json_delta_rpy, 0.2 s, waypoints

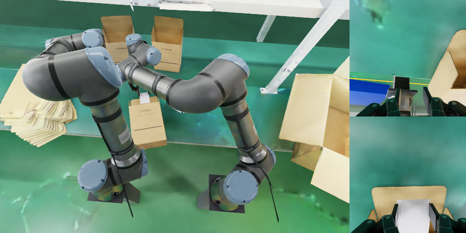R 492 177 59, -31 -9 -95, 25 -97 1, 52. L 415 343 118, -68 -18 -71, 26 -97 0, 40. Camera -120 -22 955, 47 1 -88, 7 -100 2

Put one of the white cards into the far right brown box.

{"right": {"position": {"x": -8.5, "y": 0.0, "z": -23.2}, "rotation": {"roll": -0.7, "pitch": 2.4, "yaw": 0.1}, "grip": 0.48}, "left": {"position": {"x": 0.0, "y": 0.0, "z": 0.1}, "rotation": {"roll": 0.0, "pitch": 0.1, "yaw": 0.0}}}
